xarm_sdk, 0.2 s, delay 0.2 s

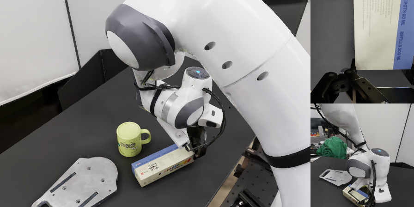R 360 -259 33, 1 -2 -100, 91 -40 2, 72. Camera 58 344 851, 45 -59 -67, -80 -60 0
arm.set_servo_cartesian([359.8, -258.9, 33.3, 179.1, 1.0, 66.2])
arm.set_gripper_position(693)

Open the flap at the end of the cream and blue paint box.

arm.set_servo_cartesian([358.0, -260.0, 21.7, 180.0, -0.2, 65.2])
arm.set_gripper_position(511)
